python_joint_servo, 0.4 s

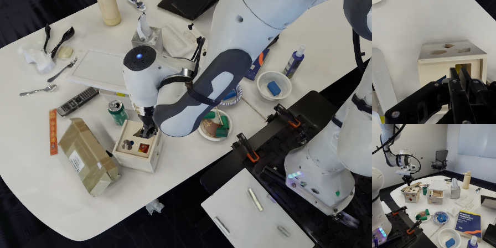R joints 20 17 18 -136 -10 152 12, 397 317 234, -1 1 -100, -54 84 1, 9. Camera 60 470 978, 35 -30 -89, -63 -78 1
arm.servo_j([0.343, 0.289, 0.308, -2.377, -0.170, 2.651, 0.201])
arm.gripper.move(0.009)

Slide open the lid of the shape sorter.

arm.servo_j([0.411, 0.431, 0.273, -2.255, -0.256, 2.667, 0.254])
arm.gripper.move(0.000)
